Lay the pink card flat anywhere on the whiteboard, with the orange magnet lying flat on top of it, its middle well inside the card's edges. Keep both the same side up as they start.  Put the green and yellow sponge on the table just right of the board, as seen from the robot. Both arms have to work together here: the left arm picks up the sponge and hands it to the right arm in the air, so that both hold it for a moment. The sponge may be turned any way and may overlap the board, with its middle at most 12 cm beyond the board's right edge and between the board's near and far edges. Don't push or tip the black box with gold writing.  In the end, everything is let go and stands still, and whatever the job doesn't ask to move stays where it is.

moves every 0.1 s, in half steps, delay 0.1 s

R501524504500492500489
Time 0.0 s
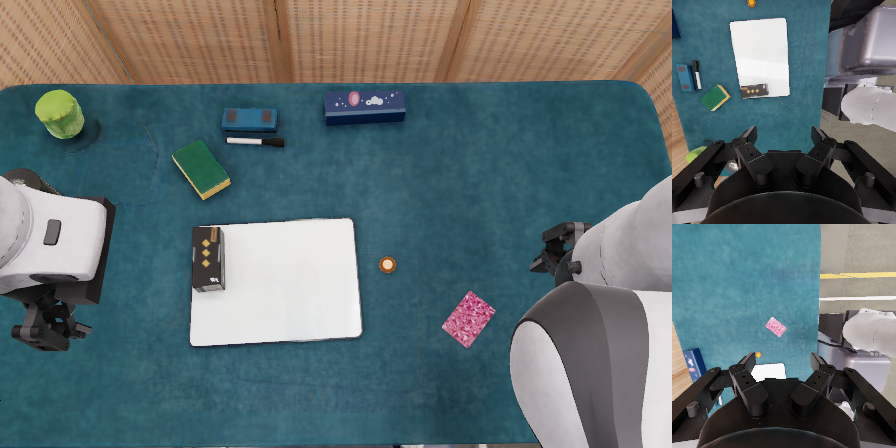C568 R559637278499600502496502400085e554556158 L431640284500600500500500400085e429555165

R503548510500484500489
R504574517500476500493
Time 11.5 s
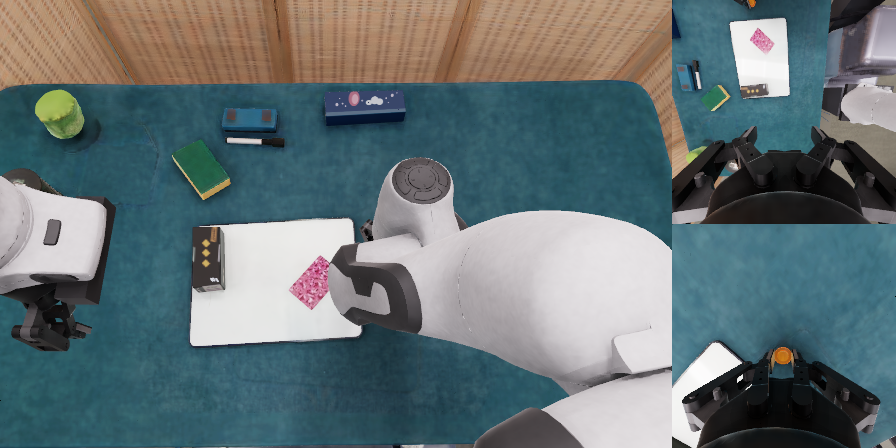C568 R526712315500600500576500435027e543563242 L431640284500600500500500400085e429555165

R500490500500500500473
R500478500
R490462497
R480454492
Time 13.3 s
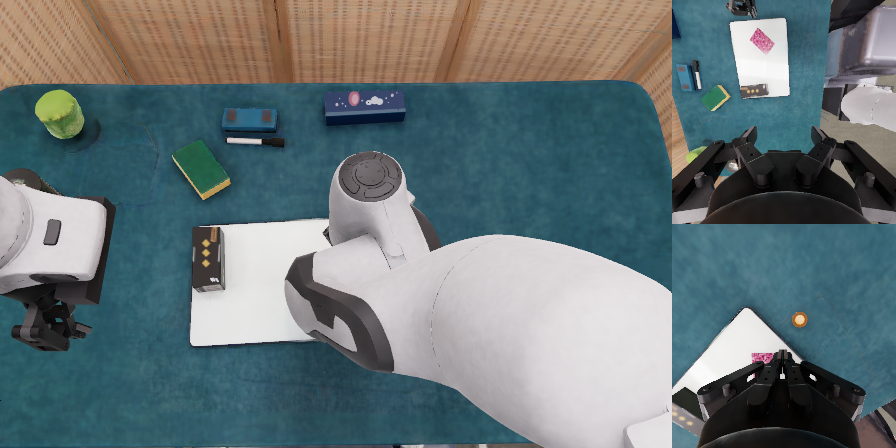C568 R510702311500600500576500435001e540558234 L431640284500600500500500400085e429555165

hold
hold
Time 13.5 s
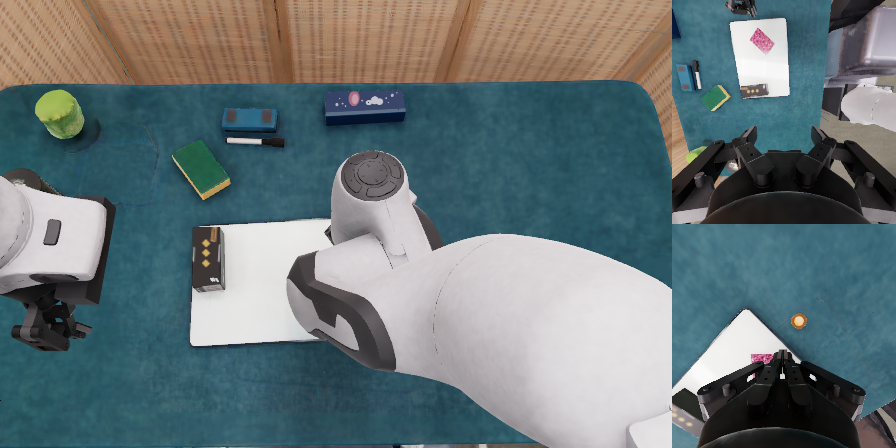C568 R510702311500600500576500435001e541558234 L431640284500600500500500400085e429555165

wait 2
R513498505500500500540
R529498509500500500540
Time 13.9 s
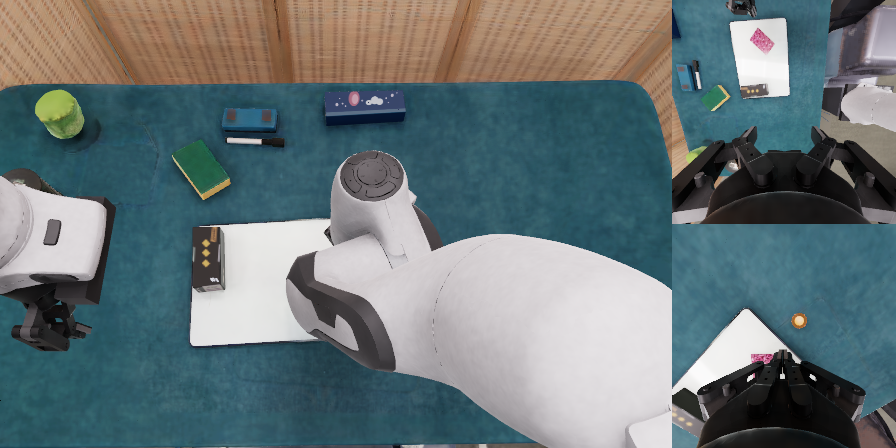C568 R511702311500600500576500435005e541558234 L431640284500600500500500400085e429555165

R542498514500500500540
R543498516500500500537
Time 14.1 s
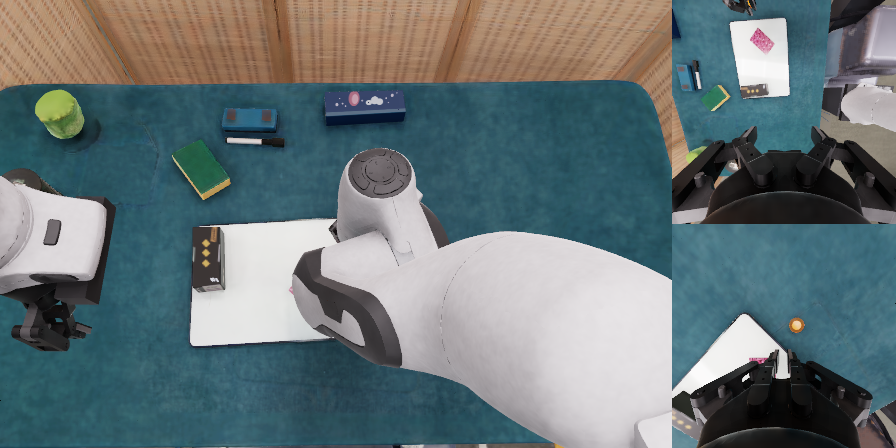C568 R515702312500600500576500435023e542558234 L431640284500600500500500400085e429555165

R539498514500500500529
R537498513498498501520
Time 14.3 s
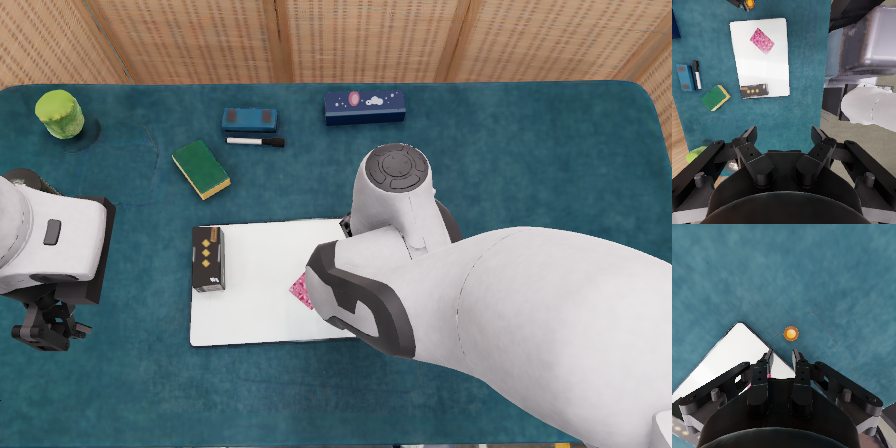C568 R519702314500600500576500435040e543558235 L431640284500600500500500400085e429555165

R534498513498498501511
R532498514
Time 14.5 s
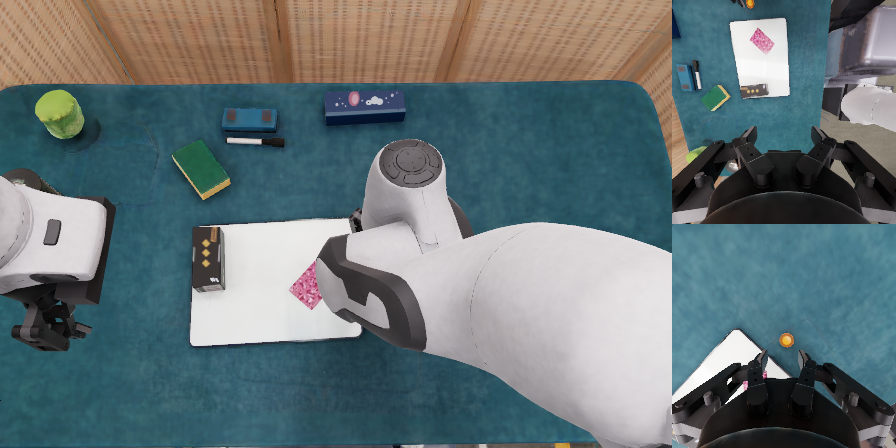C568 R523701315500600499577500436051e544558235 L431640284500600500500500400085e429555165

R516500508
R504500502
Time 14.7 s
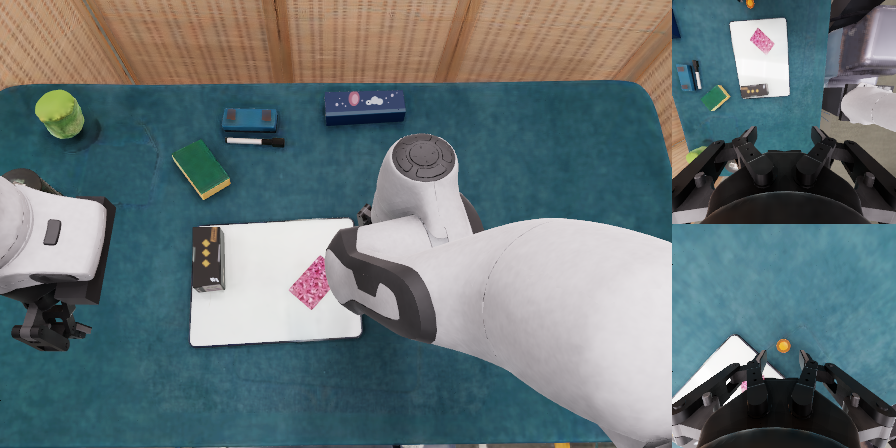C568 R526701316500600499577500436051e545558235 L431640284500600500500500400085e429555165

R496500501
hold
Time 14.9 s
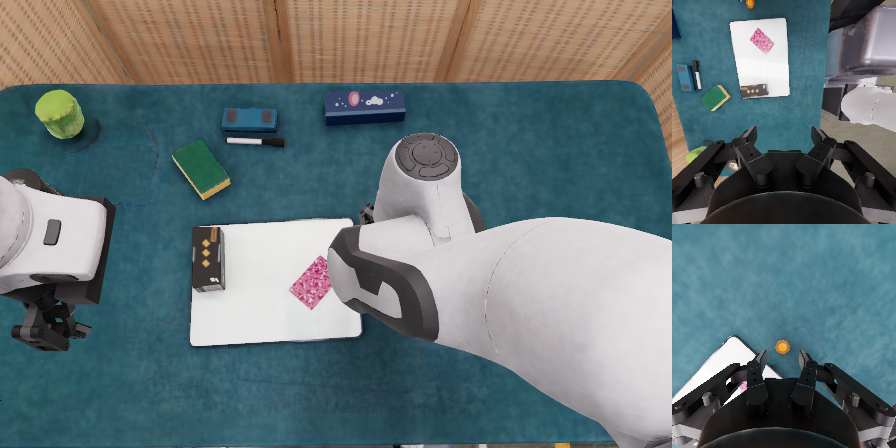C568 R525701316500600499577500436051e545558235 L431640284500600500500500400085e429555165

hold
hold
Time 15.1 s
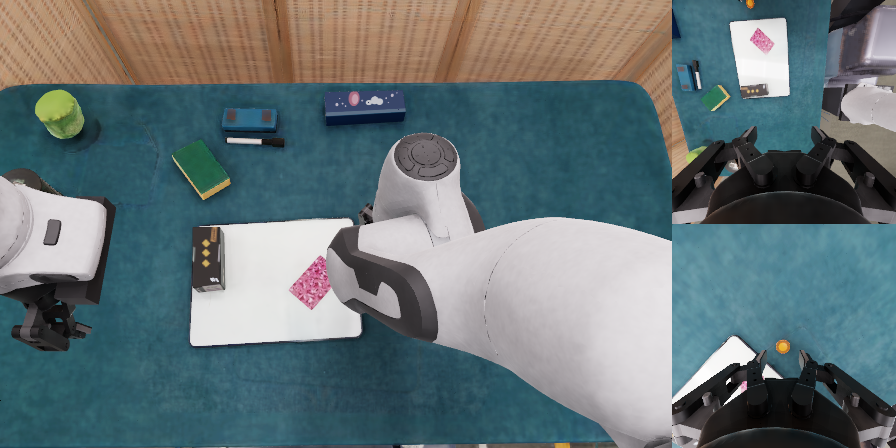C568 R525701316500600499577500436051e545558235 L431640284500600500500500400085e429555165

R500526500
R500550500
R500558503
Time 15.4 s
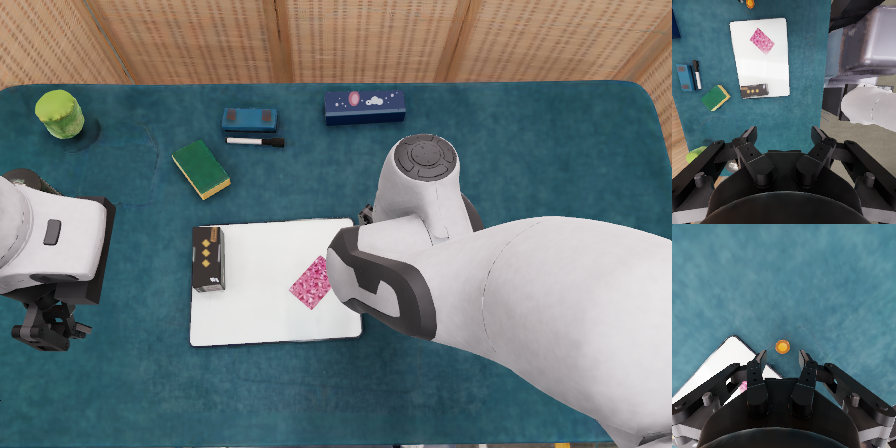C568 R525706315500600499577499436051e544560238 L431640284500600500500500400085e429555165

R498544504
R498520504
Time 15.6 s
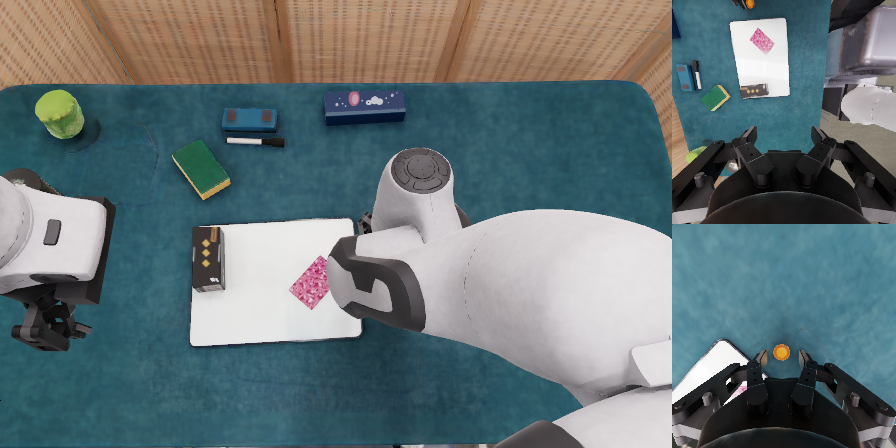C568 R525711316500600499577499436051e543563241 L431640284500600500500500400085e429555165

R498514501
R498508501
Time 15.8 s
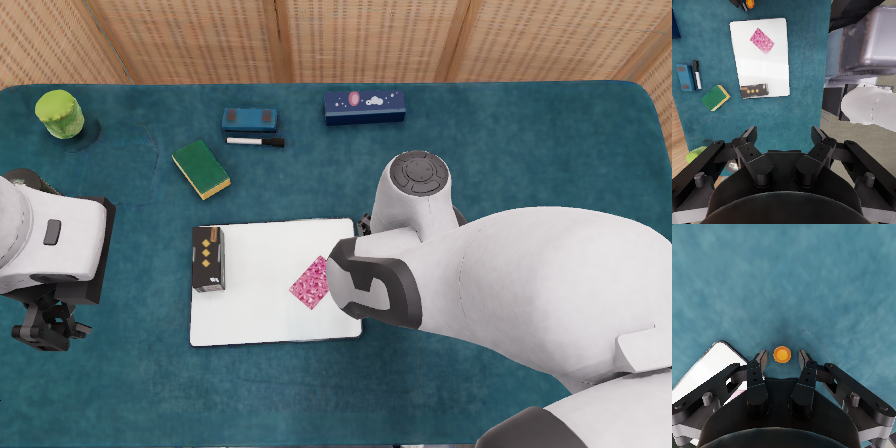C568 R525712316500600499577499436051e543563243 L431640284500600500500500400085e429555165

hold
hold
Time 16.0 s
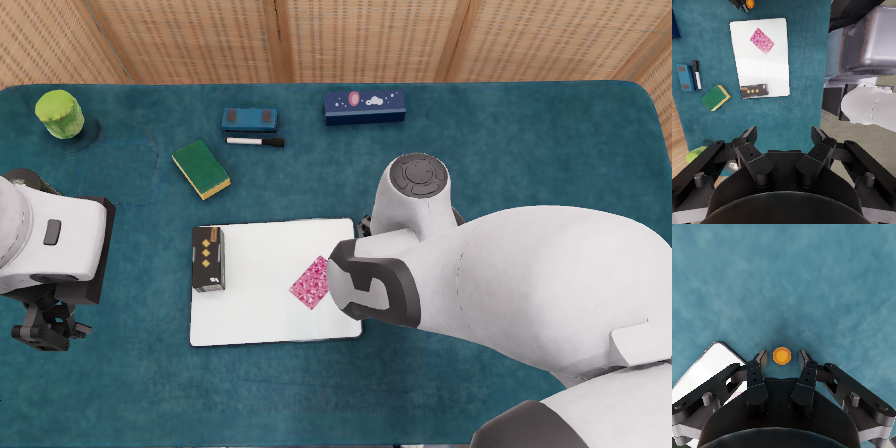C568 R525713316500600499577499436051e543564243 L431640284500600500500500400085e429555165

hold
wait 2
R500500500500500500460
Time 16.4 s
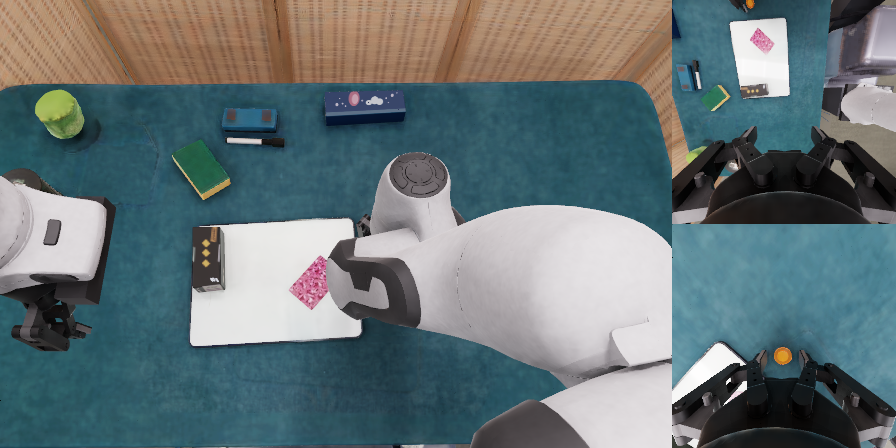C568 R525713316500600499577500436051e543564243 L431640284500600500500500400085e429555165

R500500500500500500460
R502500499500500500460
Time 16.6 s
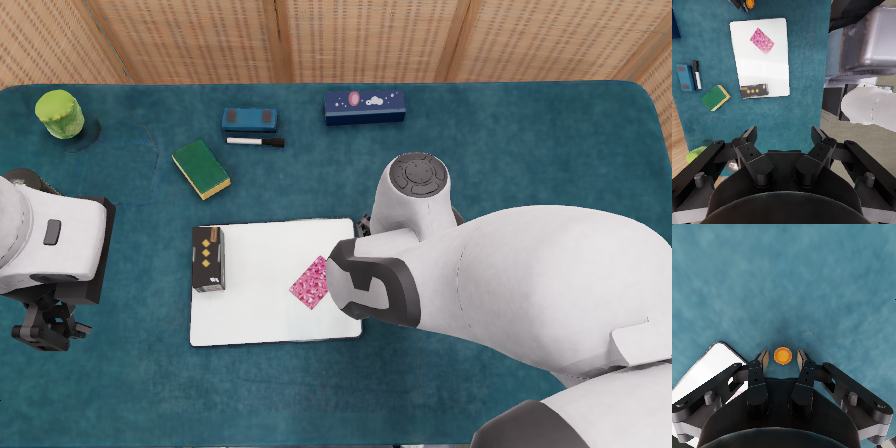C568 R525713316500600499577500436038e543564243 L431640284500600500500500400085e429555165

R502500499500500500462
R500500500500500500472
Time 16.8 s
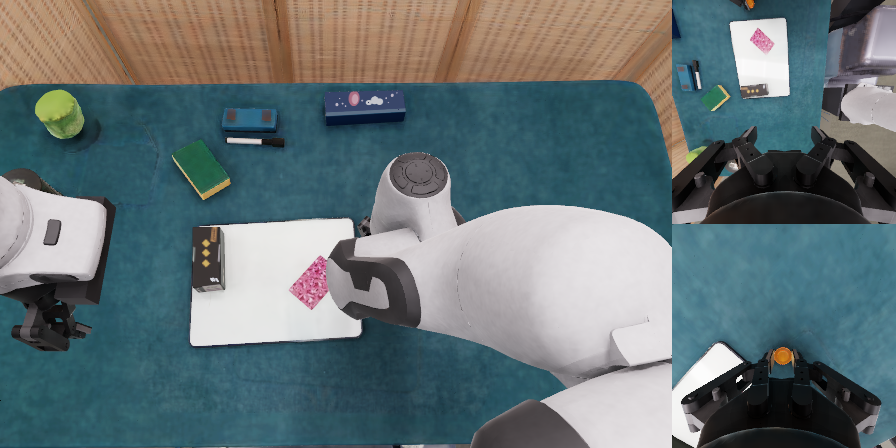C568 R525713316500600499577500436027e543564243 L431640284500600500500500400085e429555165

R500500500500500500473
R500500500500500500473
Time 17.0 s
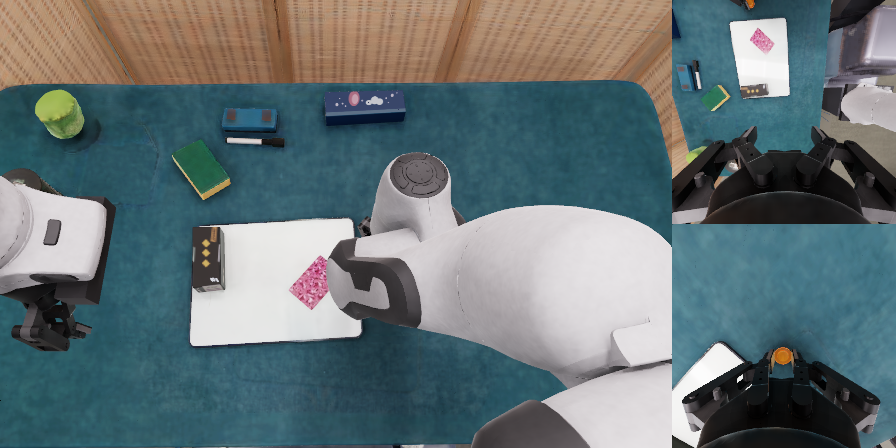C568 R525713316500600499577500436027e543564243 L431640284500600500500500400085e429555165

R500488500500500500473
R500476500
R489462495
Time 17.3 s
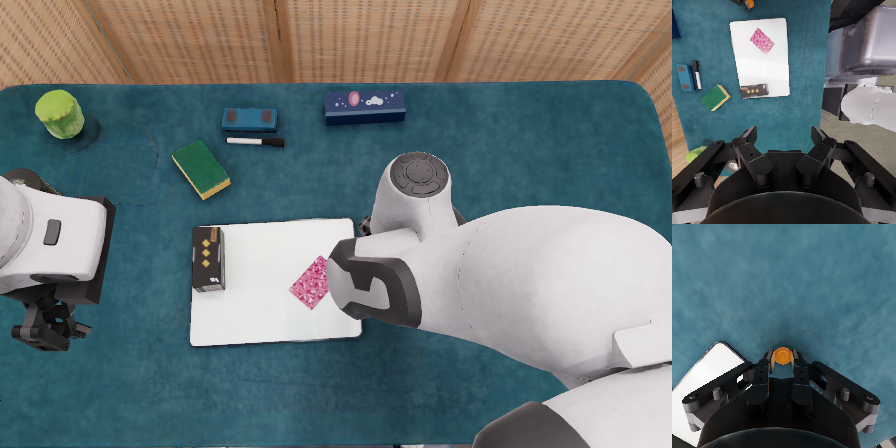C568 R525711316499600499577500436027e544563242 L431640284500600500500500400085e429555165

R481456491
R450462482
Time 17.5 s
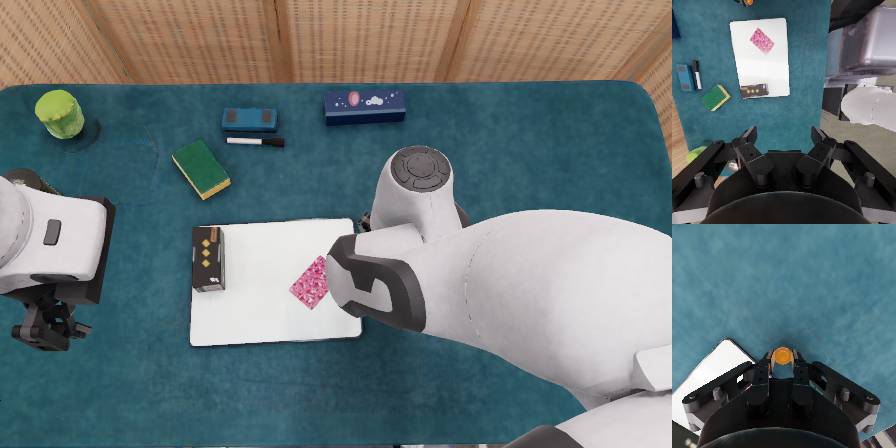C568 R523706316499600499577500436027e544561239 L431640284500600500500500400085e429555165

R425468475
R397482466
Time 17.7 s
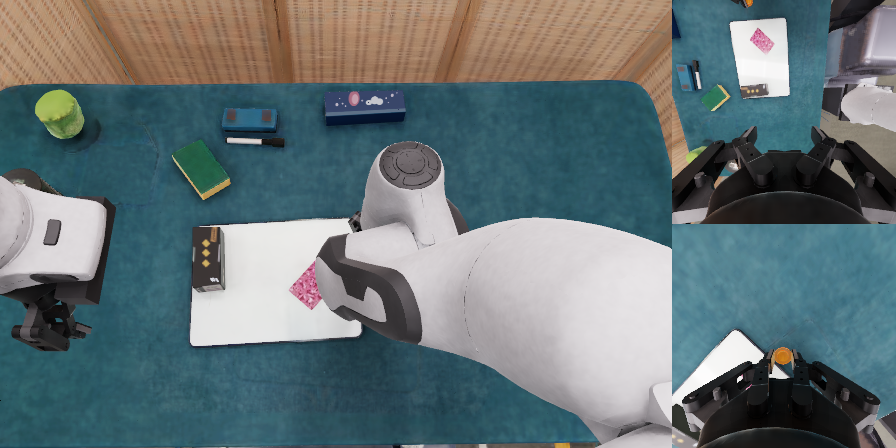C568 R516703313499600499577500436027e542559236 L431640284500600500500500400085e429555165

R388492464
R406510471
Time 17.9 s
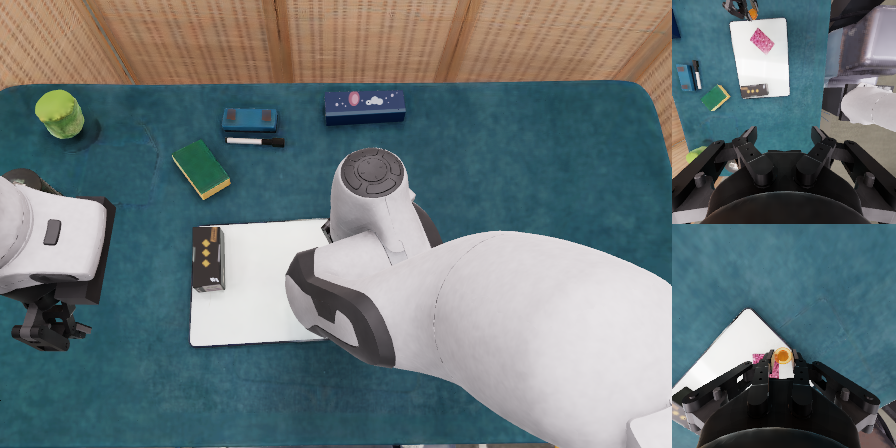C568 R504702309499600499577500436027e539559234 L431640284500600500500500400085e429555165

R423522479
R460534492
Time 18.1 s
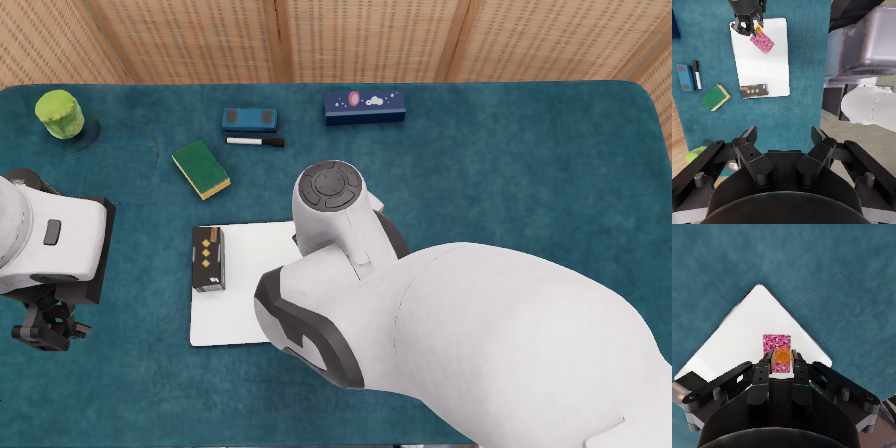C568 R495704306499600499577500436027e536560235 L431640284500600500500500400085e429555165

R480536500
R498528504
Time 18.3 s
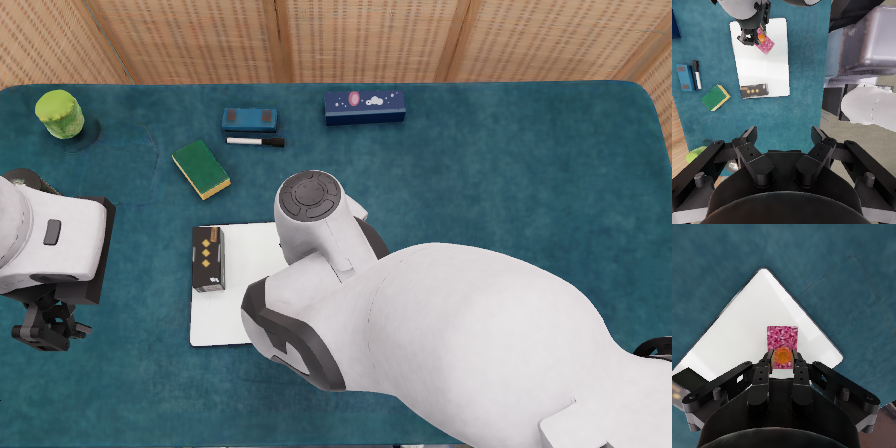C568 R493707305499600499577500436027e534562237 L431640284500600500500500400085e429555165

R501520504
R500508503
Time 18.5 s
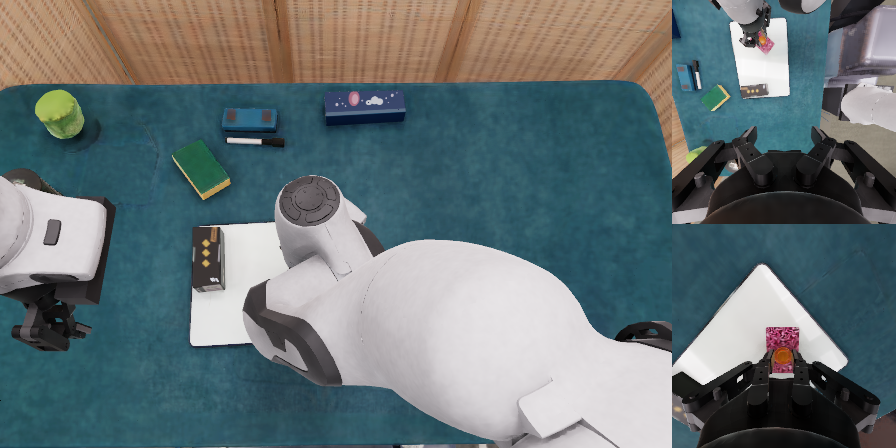C568 R493710306499600499577500436027e533563238 L431640284500600500500500400085e429555165

hold
hold
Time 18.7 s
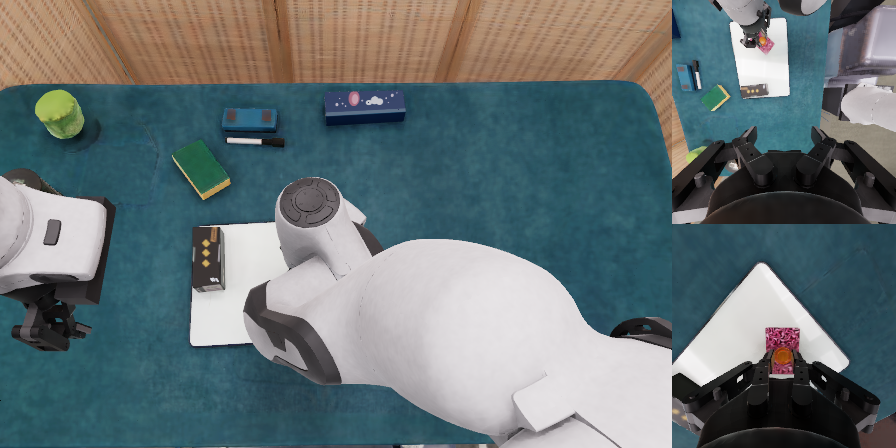C568 R493710306499600499577500436027e533563238 L431640284500600500500500400085e429555165

hold
hold
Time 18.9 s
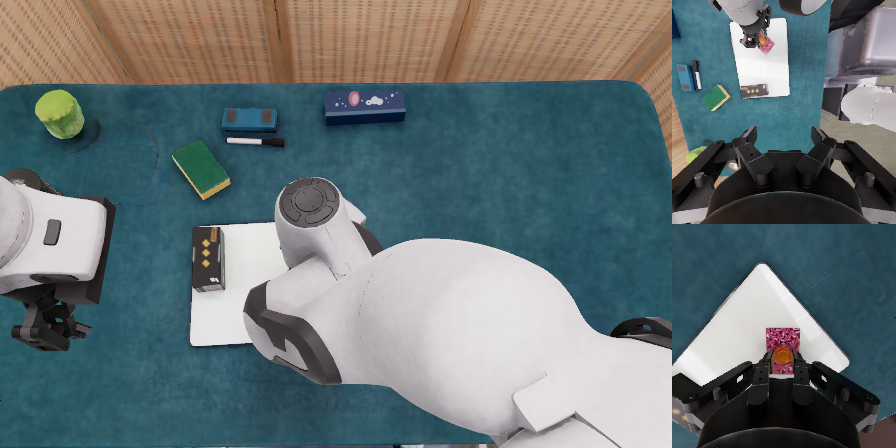C568 R493710306499600499577500436027e533563238 L431640284500600500500500400085e429555165

R500498500500500500516
R500496500500500500516
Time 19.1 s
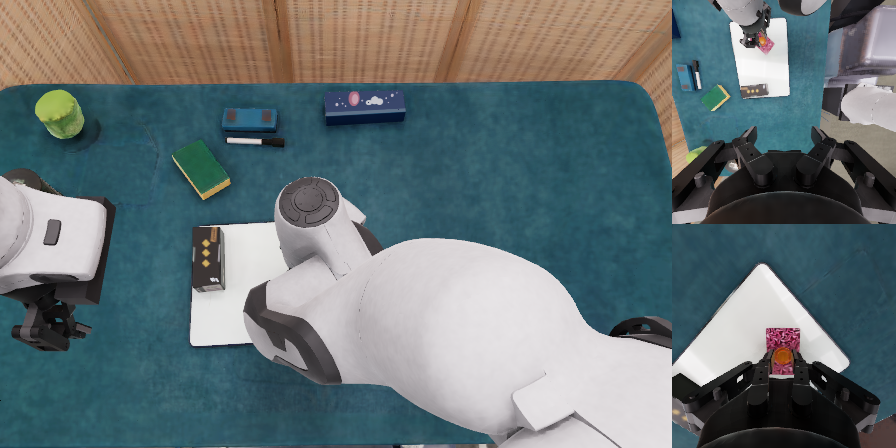C568 R493710306499600499577500436027e533563238 L431640284500600500500500400085e429555165

R500496500500500500516
R500496500500500500508
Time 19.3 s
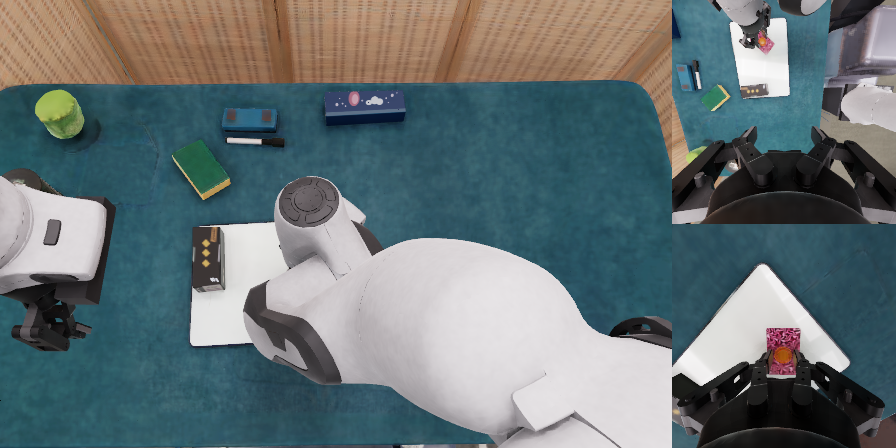C568 R493710306499600499577500436042e533563238 L431640284500600500500500400085e429555165

hold
hold
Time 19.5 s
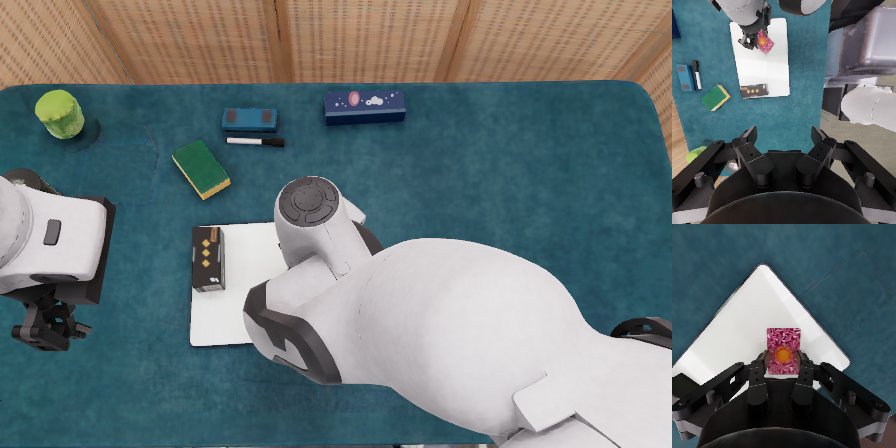C568 R493709306499600499577500436042e533563238 L431640284500600500500500400085e429555165

hold
hold
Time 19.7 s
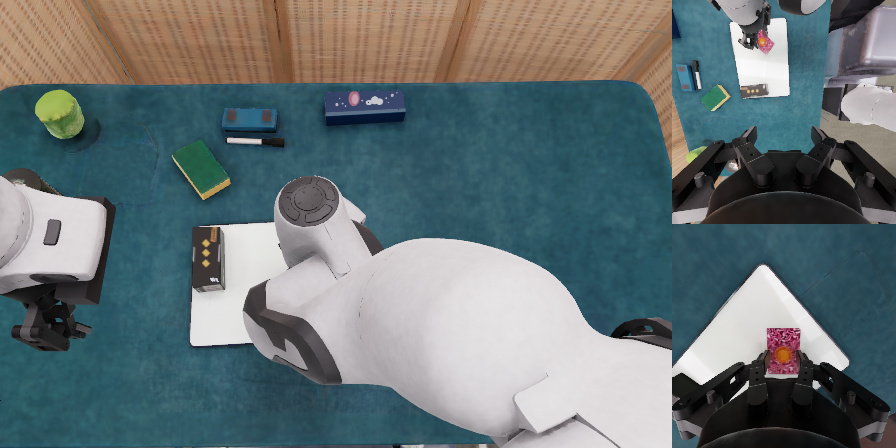C568 R493709306499600499577500436042e533563238 L431640284500600500500500400085e429555165

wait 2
R502480499500500500540 L500512520499504498500
R502460499500500500540 L499522540499506498500
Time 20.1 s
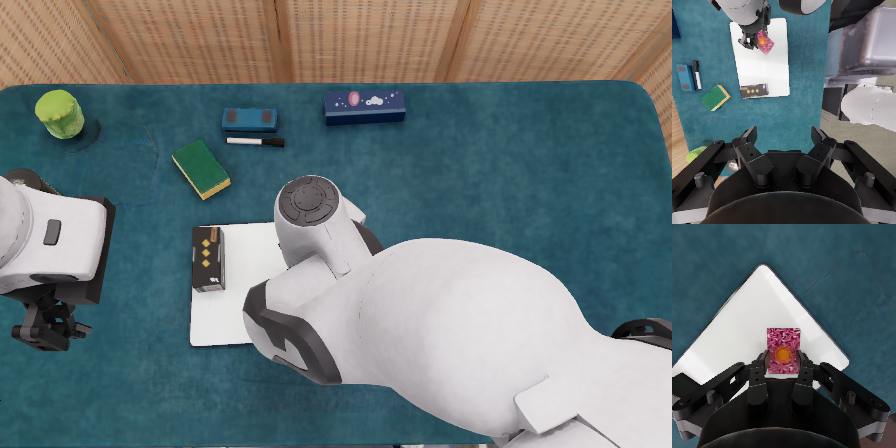C568 R493709306499600499577500436046e534562237 L431640285500600500498500400085e429554167

R505438504498508501539 L500534562497512495500
R507434507496516505530 L503536566497516492500
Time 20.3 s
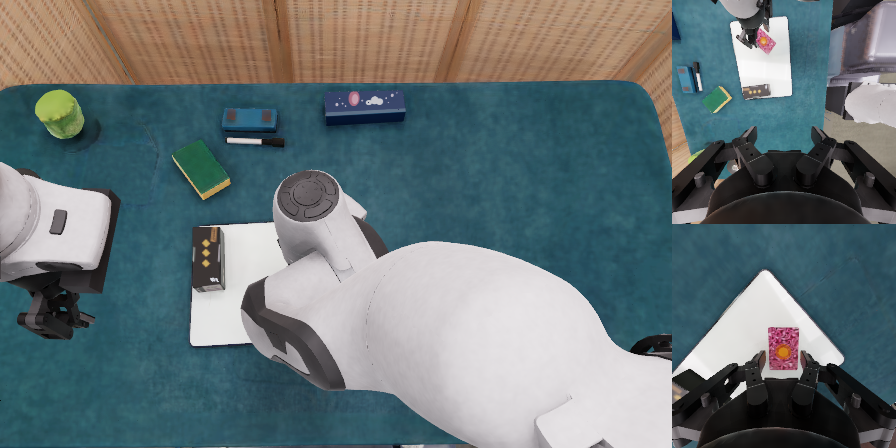C568 R493702306499600499575500434064e535560234 L431644290501600499494499400085e429551174

R518428522493534515521 L503542579495522489500
R525422531491550521513 L499550592495526489500
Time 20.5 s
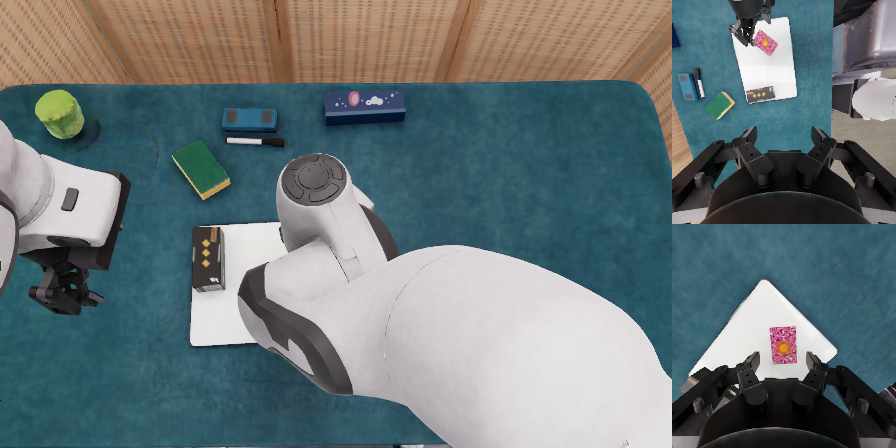C568 R494695308495600498567502425081e539557230 L431648297505600498487498401085e428548185

R536422543489554525500 L500558606493528487500
R537430545487552524500 L500558610493528487500
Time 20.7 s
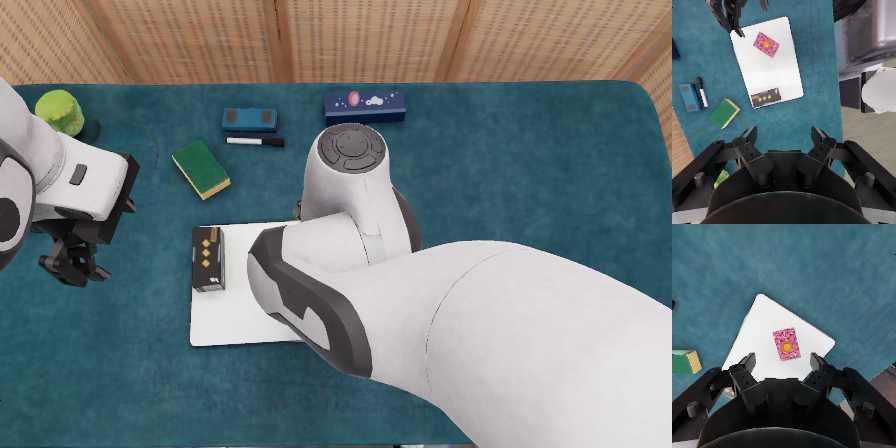C568 R499686313486599496549504413085e542555227 L431654308508600494476496403085e428547200

R539436551489552523500 L502556609493530487500
R540436553489552523500 L502556609493530487500
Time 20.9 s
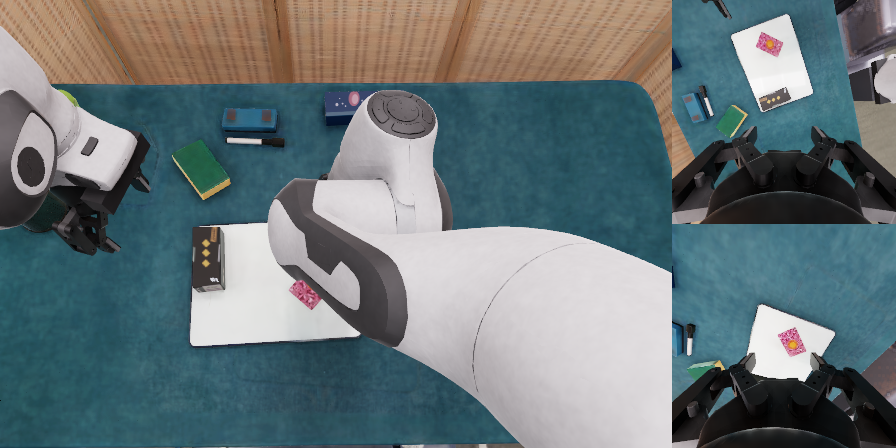C568 R503680318477597496531503405085e545554226 L431660319511599491466496406085e429549215

R534444544492546520500 L502558609493530487500
R528454536493538517500 L501556608492530486500
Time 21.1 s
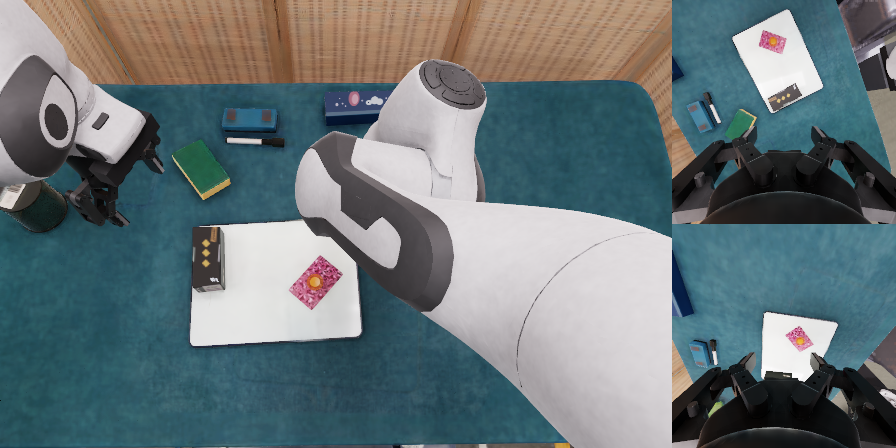C568 R507673323468595498513502401085e547553225 L431667330514598488455495411085e430553230

R521466529494526512500 L499554609492530486500
R519468526497518510500 L499556609492530486500
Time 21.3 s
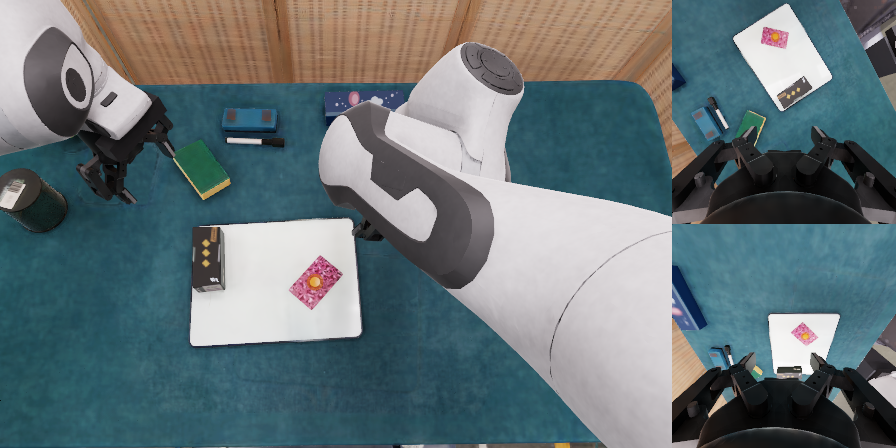C568 R509669326464593499502500400085e549553224 L431673340518597483445496417085e431559243

R512482516498510504500 L499558609493528487500
R502498503 L501558608493528487500
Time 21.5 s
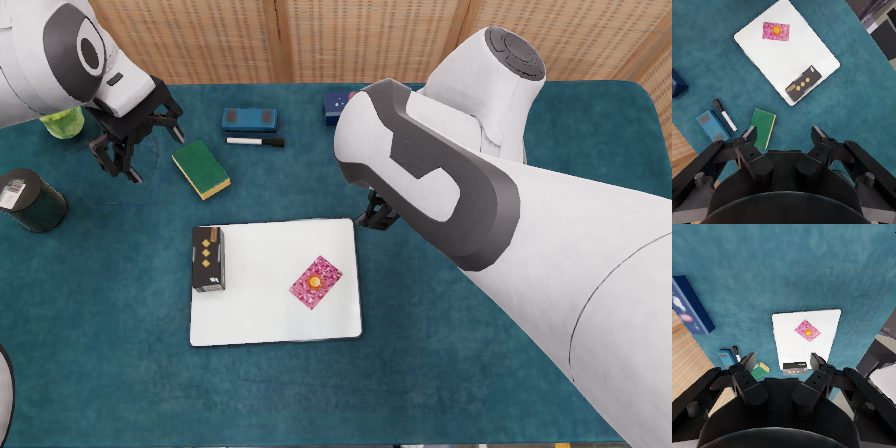C568 R511666328462593501498500400085e549552224 L431679351520596479436496423085e430569255

R496504498 L500558596493528487500
R500504503 L502556585495526489500
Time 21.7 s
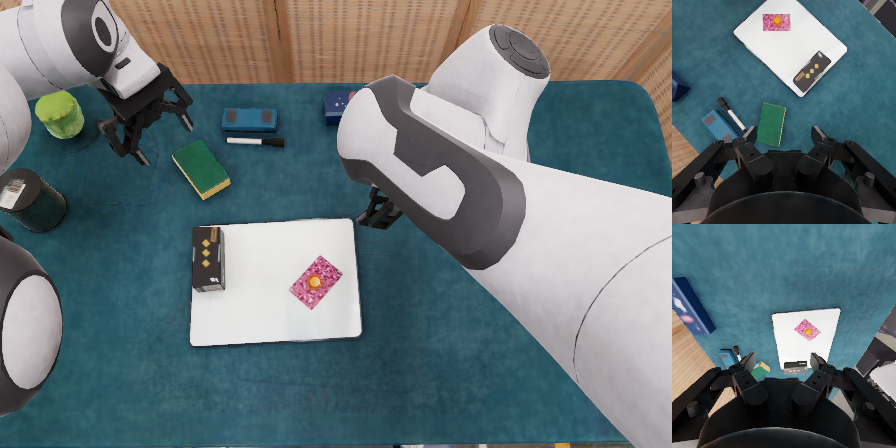C568 R510667328462593500498499400085e549552224 L431686361521594475428498430085e429580265

R502502503 L500552559496518491500
R502502503 L500546542497514495500
